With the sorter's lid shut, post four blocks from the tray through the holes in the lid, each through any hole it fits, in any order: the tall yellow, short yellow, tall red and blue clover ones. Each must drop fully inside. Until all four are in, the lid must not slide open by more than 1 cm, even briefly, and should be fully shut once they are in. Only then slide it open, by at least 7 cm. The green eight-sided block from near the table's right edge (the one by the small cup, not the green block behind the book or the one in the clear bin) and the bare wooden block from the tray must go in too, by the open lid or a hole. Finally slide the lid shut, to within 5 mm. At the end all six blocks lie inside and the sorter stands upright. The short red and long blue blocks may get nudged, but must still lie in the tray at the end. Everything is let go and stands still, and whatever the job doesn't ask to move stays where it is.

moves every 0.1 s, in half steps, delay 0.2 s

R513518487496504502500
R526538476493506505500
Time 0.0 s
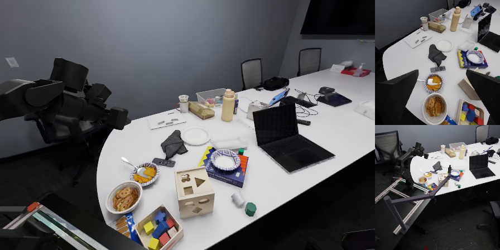C533 R439567368533563570590500457086

R546568456487510509500
R558584445485514511500
R564596436483516512500
R567598434483516512500
R569602432481516514500
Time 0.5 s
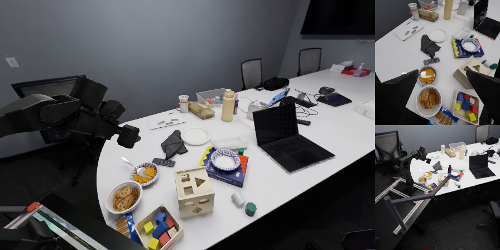C533 R450584357535572560585502448086

R571600434481518514500
R571600434481518512500
R571600434483516512500
R566598436483516512500
R564594438483516512500
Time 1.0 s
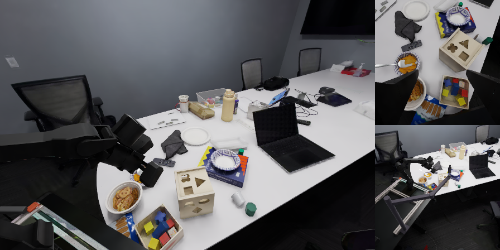C533 R466606342534584543577502437086

R549574452485512511500
R540554462489510507500
R520526482496504504500
R507508495
hold
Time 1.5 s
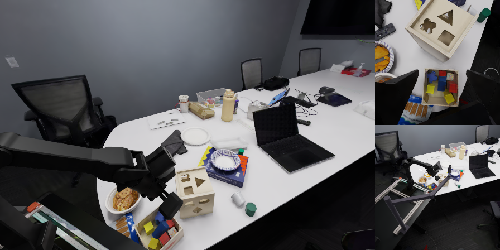C533 R478625330530591530570500429086

hold
hold
hold
R491516485492490503460
R481530468485482509460
R467554443472468515462
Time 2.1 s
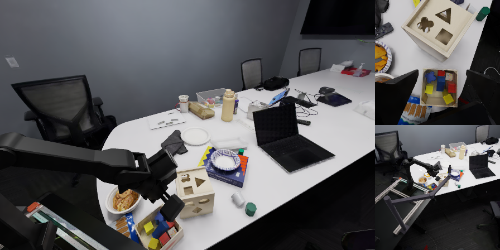C533 R478626329529591529571500429079

R459568428466458521484
R455572423464456523505
R457568426464458521500
R467552443472468517500
R476540456479476512500
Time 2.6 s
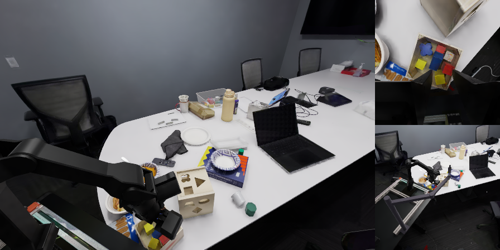C533 R470639314508599513589498454034

R488520479489488505500
R495506493
hold
hold
hold
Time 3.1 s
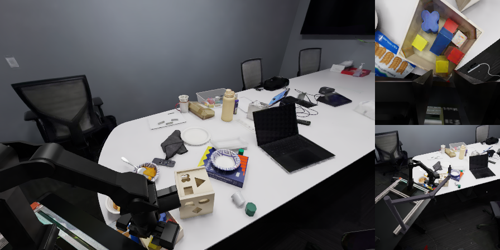C533 R466645307501600501595500468034

hold
R502516500506500499500
R506534501510500497500
R502538500508500499500
R500532500
R498528498
R496526498
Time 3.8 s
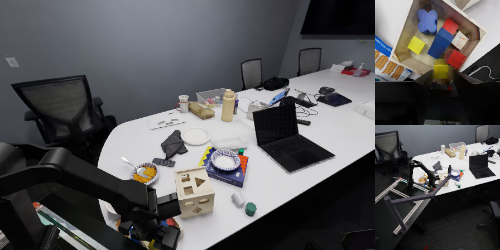C533 R466651307502600506595500468034

R496514498
R498504500
R498500500500500500488
R500500498500500500488
R498502498500500502495
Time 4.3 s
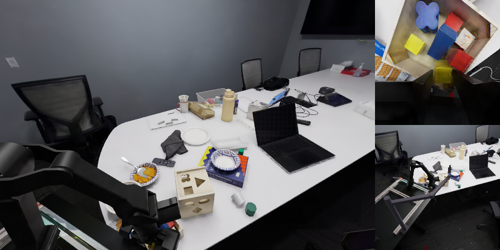C533 R466655307502600506595500468030

hold
hold
R500500500500500500506
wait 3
R498478500
R496454500
R500426502
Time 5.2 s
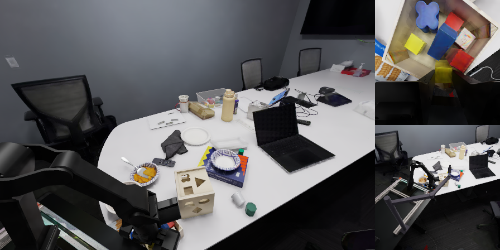C533 R466654307502600506595500468026

R500412500
R514404523500494496500
R523402548503486494500
R537406574505478490500
R542412582507476489500
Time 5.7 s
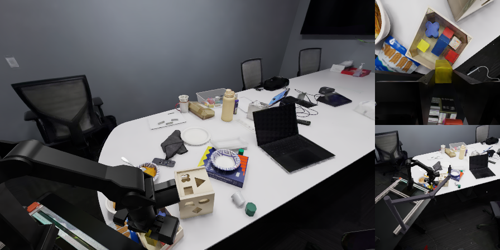C533 R467635310502600506596500471026

R548418591507472487500
R549424595507472489500
R554456604507470489500
R558482612509468487500
R556506610509470487500
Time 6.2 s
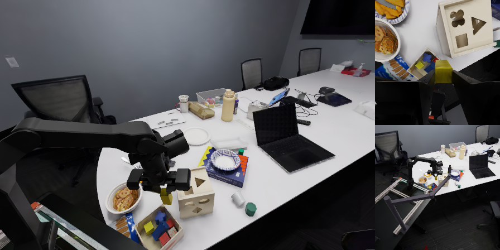C533 R478615331510599513599491492026

R554516604507472487500
R543518578505478490500
R532514559505484492500
R517504530502492496500
R507500509
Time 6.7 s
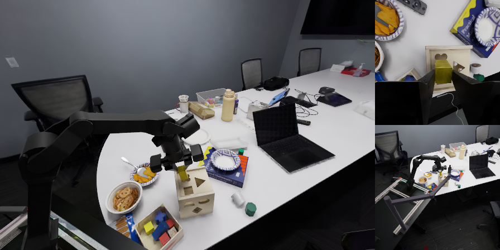C533 R490618355514597522597482515026

hold
hold
hold
hold
R498504500
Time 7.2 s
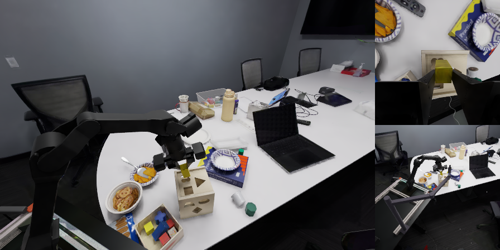C533 R492619357515596523597481517026

R498506500
R498508500
R500508500500502498500
R500508500
R500508500
R498508500
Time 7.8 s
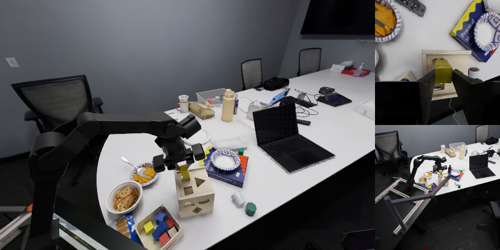C533 R492621357515596523597481517026

R498510500500502500500
R500508500
R500508500
R500508498
R498508496498502502500
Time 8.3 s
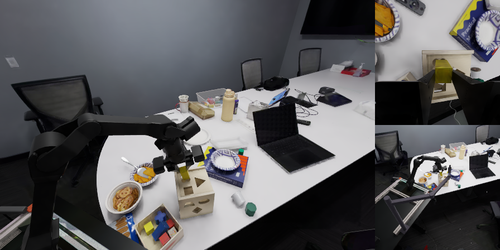C533 R491623357516596523597480516026

R494506495496502502500
R494504495496502502500
R498504500491500507500
R504504504485500513500
R505502507485500513500
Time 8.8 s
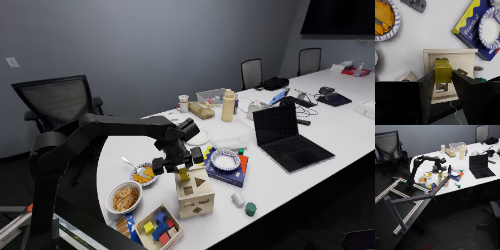C533 R491624357515597520597482516026

R502502504487500513500
R504504504489500513500
R504504504489502513500
R504504504491502509500
R502502502494500503500
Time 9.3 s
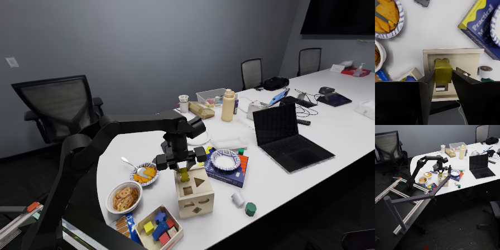C533 R491625358503600509598496517026

hold
hold
hold
hold
R502516500
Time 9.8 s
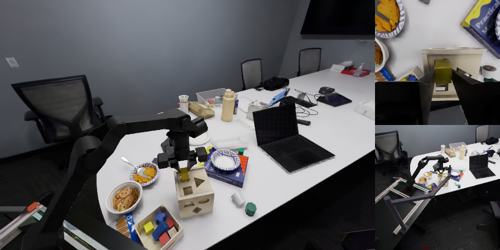C533 R492625358500600505599499517026

R502536500
R502546500
R502542502
R500524500
R500508500
R500500500500500500514
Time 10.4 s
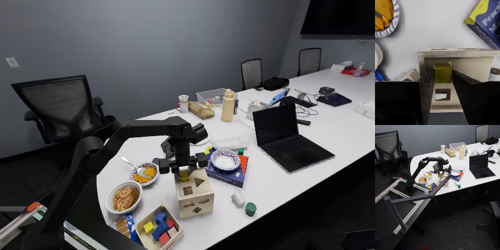C533 R492634358500600505599499517026

R500500500500500500507
hold
R500500500500500500494
hold
hold
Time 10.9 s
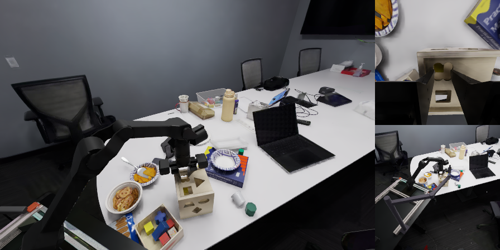C533 R492634358500600505599499517034

hold
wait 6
R500478498
R498454498
R487452465500490498505
R477464429498478500505
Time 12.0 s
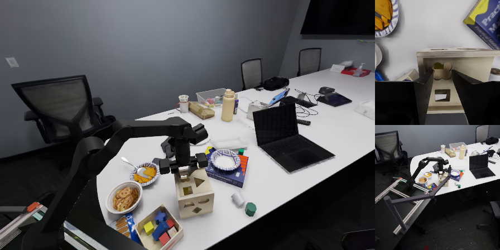C533 R492632358500600505599499517032

R469484403498470500500
R466492394496466500500
R464518394496466500500
R466536396496468498500
R467560406496470500500
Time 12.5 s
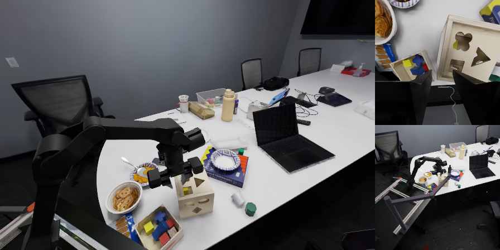C533 R485625338498600504593500537037

R472572415496472500500
R475572423498474500500
R477566429498476500500
R483548446498482500500
R488536461498486498500
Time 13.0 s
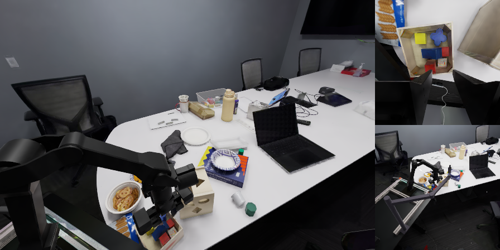C533 R477640316498600502581501558037

R496518482500494498500
R499506494
hold
hold
hold
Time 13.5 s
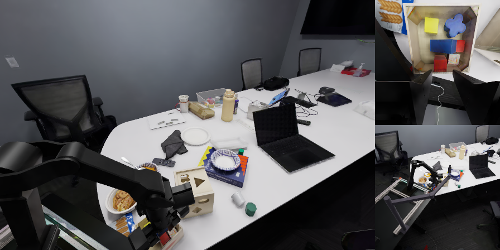C533 R475646309499600501576500565037

hold
R500516500
R498532500
R498538500
R498534500
R500528500
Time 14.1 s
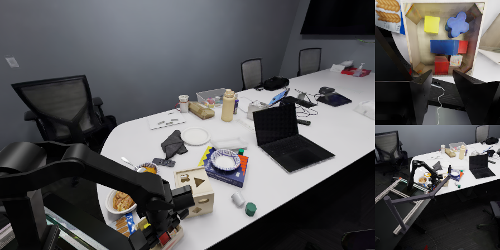C533 R475650309499600501576500565037

R500524500
R498514500
R498506500
R498502498500500500485
R500502500500500500485
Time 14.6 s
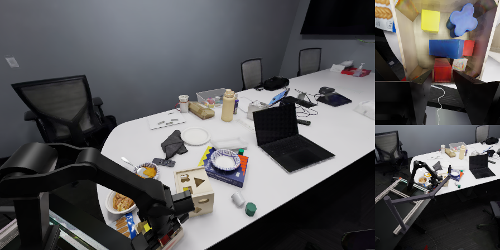C533 R475655309499600501576500565037

R500500500500500500495
R500500500
hold
hold
R500500502500500500506
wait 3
R496478500
R494456503
R496430504
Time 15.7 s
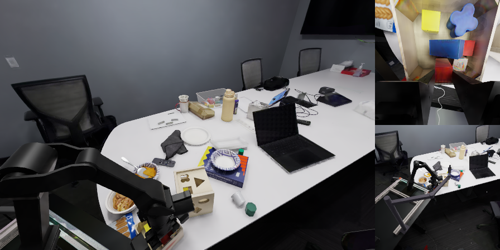C533 R475654310499600502576499565026

R498416502
R510404517500508500500
R521398532500516500500
R531396553500524500500
R538398564500530500500
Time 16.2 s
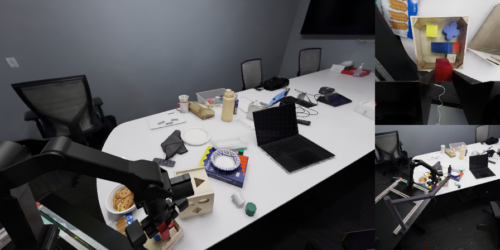C533 R475636312498600501578500562026

R549418577502536500500
R556436586502540498500
R560476590502540498500
R557506592502538500500
R545522571500530500500
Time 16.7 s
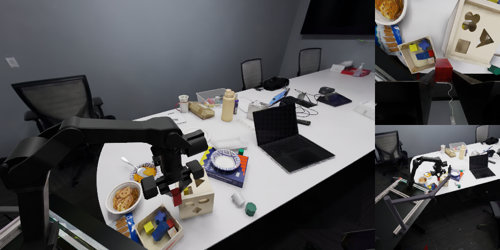C533 R489616333500600502594500534026

R533516551500522500500
R518508524500510500500
R505502507
hold
hold
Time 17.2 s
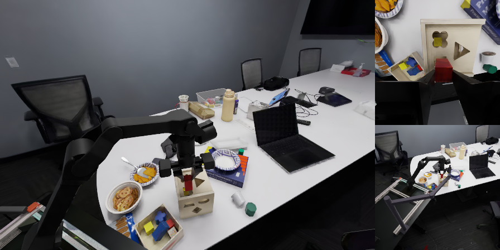C533 R496620344499600502598500518026

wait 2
R498508500
R498518498
R500524498
R500524500
R500532500
R500544500
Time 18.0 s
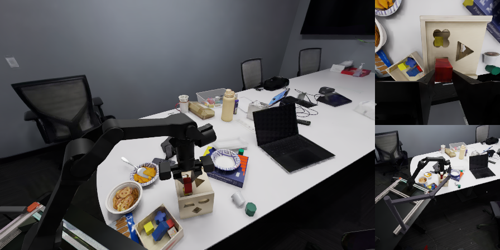C533 R495624343499600502598500518026

R502546500
R502542500
R502524500
R500508500
R500498500500500500514
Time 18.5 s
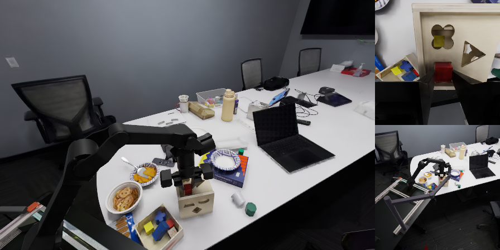C533 R495633343499600502598500518026

R500500500500500500507
hold
R502500500500500500495
hold
hold
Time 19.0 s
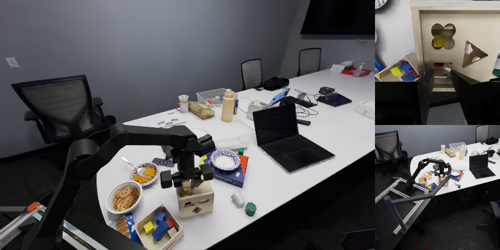C533 R495634343499600502598500518034

hold
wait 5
R498476500
R496452498
R460458478500488500500
R424478458500476502500
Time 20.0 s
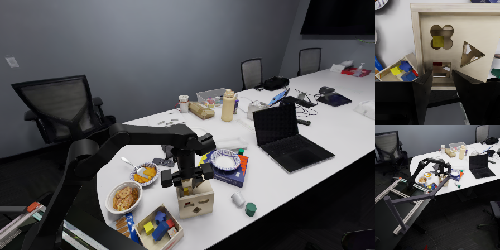C533 R495631343499600502598500518034

R403508446500468504500
R401524444498468504500
R406552449500470504500
R414570454500472504500
R425578461500476502500
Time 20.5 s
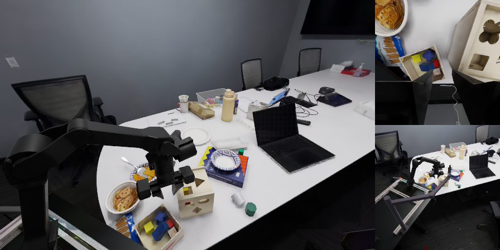C533 R475630332496600501592503539034

R433576463500476502500
R450558473500482502500
R464542480500486502500
R485520492
R494508497
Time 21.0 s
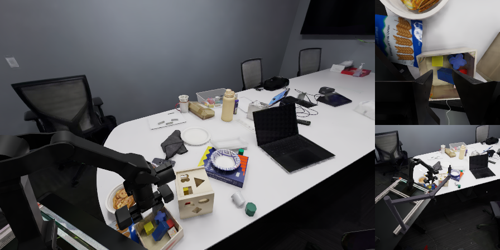C533 R459646323494600500582505556034

hold
hold
R500510500502502500500
R500520500504504498500
R498526500
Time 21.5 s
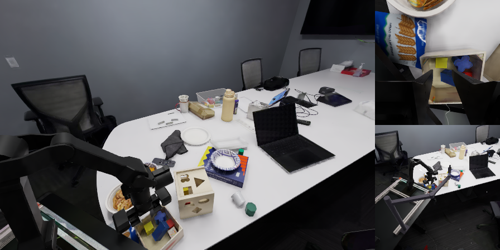C533 R458648322494600500581505558034

R498524500
R500520500
R500518500
R498518498
R498516500
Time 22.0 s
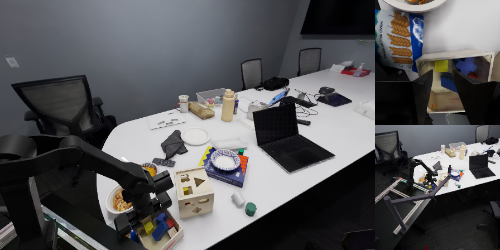C533 R457654322495600502582503557034

R500514500
R500512500
R498508500
R498508500
R500508500
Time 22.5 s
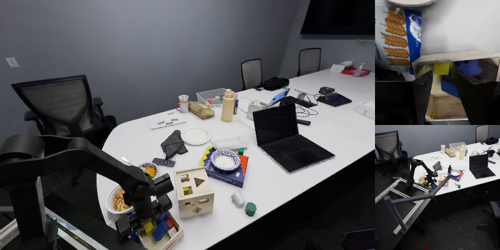C533 R457657322495600502582503557034

R498510500
R498510500
R496510500
R498510500
R498506500
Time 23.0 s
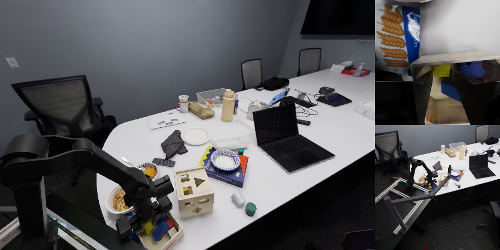C533 R457659322495600502582503557034

R498506502
R498508502
R498510502
R500508502
R500508502
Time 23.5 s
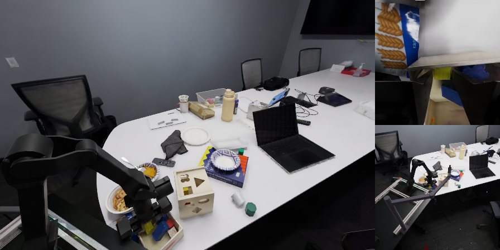C533 R457661322495600502582503557034

R500504502502502500489
R500502500500502500489
R498500500500500500494
R500500500500500500495
R500500500500500500495
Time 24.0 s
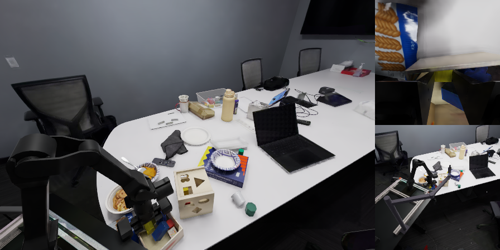C533 R457662323495600502582503556028

R500500500500500500505
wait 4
R500478500
R500454500
R500426500
R500412500
R521400510500508500500
R542396522500514500500
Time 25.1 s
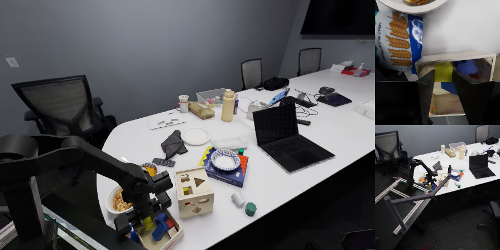C533 R457652323495600502582503556028

R563396534502520498500
R573402539502524500500
R588422547502528500500
R598440552500530500500
R599480554500530500500
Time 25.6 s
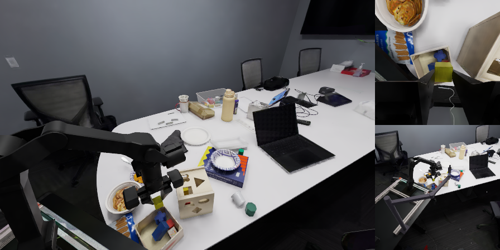C533 R471627330495600503590503544028

R599508554502530500500
R579522540502522500500
R557516530500516498500
R527508515500508500500
R510502505
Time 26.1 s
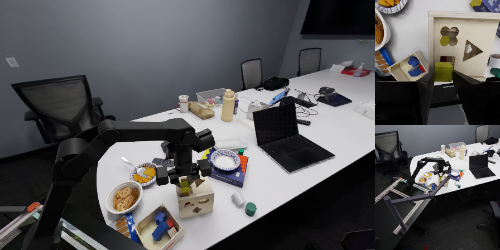C533 R495626342497600504598502521028

hold
hold
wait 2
R498510504
R495522506498500498500
R496526504
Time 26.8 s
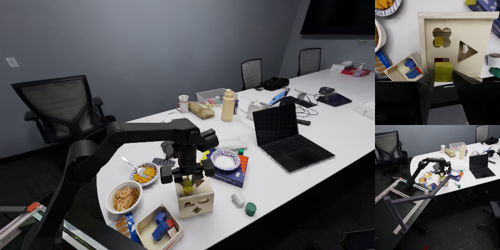C533 R495627343496600504598503519028

R498522502
R500522498
R500524498
R500516500
R500506500
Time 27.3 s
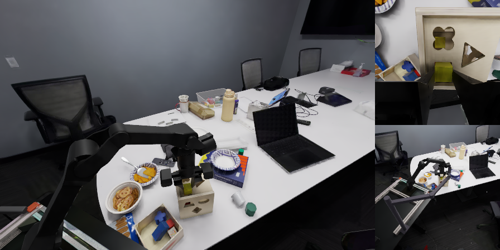C533 R495632343497600503598502519028

R500500500500500500514
R500500500500500500506
hold
R500500498500500500495
hold
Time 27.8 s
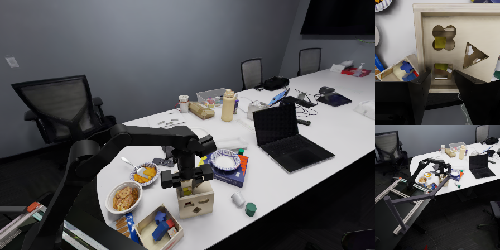C533 R495634343497600503598502519029

hold
hold
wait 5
R498476500
R494452499
R475458490500474498466
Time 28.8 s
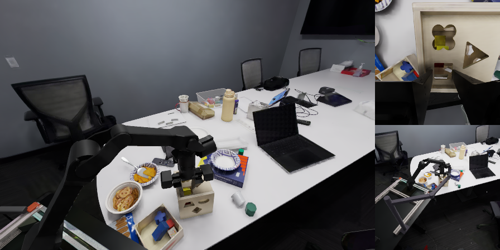C533 R495634343497600504598502519034

R452478477498446498466
R440500472496426498481
R436512472496422498500
R436540472498424498500
R438562472498426498500
